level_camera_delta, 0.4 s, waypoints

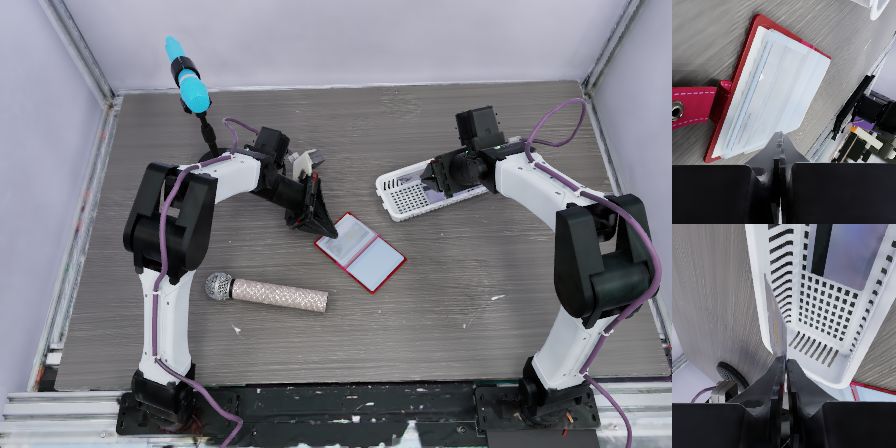R 161 864 588, -19 83 52, 28 56 -78, 1. L -29 919 503, 79 61 -9, 61 -79 -3, 0. Camera 960, -2 87 49, 100 2 0

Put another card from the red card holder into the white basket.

R502538493500499500499
